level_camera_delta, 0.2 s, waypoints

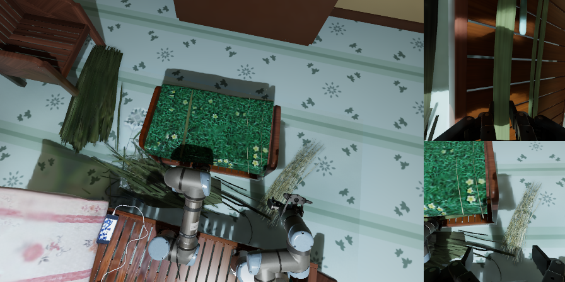R 329 1071 56, 10 89 45, 97 1 -24, 88. L -36 1647 370, 10 82 56, 9 -57 82, 26. Camera 1696, 0 95 31, 100 0 0

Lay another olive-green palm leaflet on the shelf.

L523521594513499497474
